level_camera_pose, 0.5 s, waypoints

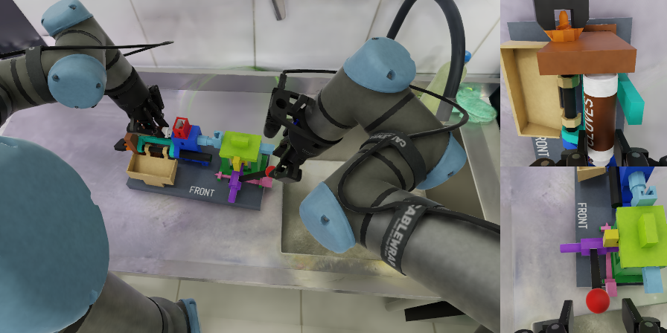R 32 568 316, -41 91 8, 19 0 98, 48. L -243 626 451, 24 97 -5, 19 0 98, 25. Camera 1020, -4 88 48, 100 4 0
R508642329459591508519500598048 L439656363524597495519500598025

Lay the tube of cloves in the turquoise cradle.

L439658363524597495519500598000
